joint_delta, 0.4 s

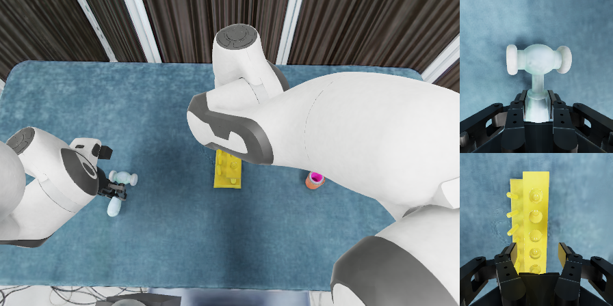R joints 20 18 9 -120 -4 138 -18, 510 29 139, 0 0 -100, 7 -100 0, 54. L joints 6 4 10 -162 -32 159 5, 322 341 45, -2 -20 -98, -5 -98 20, 25. Camera 137 -2 859, 38 5 -92, 10 -99 -1

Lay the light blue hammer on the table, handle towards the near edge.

R500500500501500500500499 L501556483535447519539475
